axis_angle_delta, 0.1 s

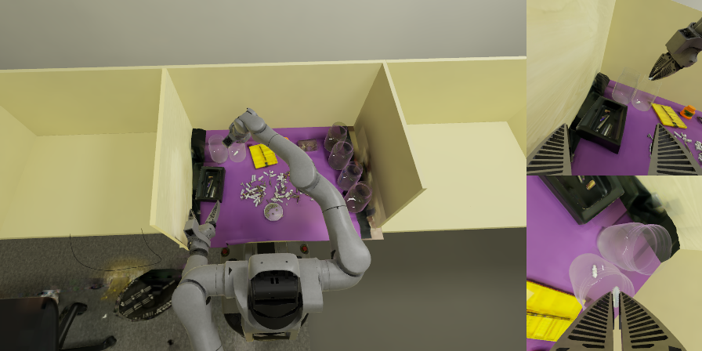R 706 136 150, 39 20 -90, 62 66 41, 8. L 348 265 157, 92 1 -39, 14 -94 30, 119. Camera -121 33 1352, 46 -2 -89, -4 -100 0

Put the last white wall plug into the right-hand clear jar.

right position: 0.1 0.4 -0.8; rotation: -0.38 0.46 0.80 0.3; gripper: 0.3
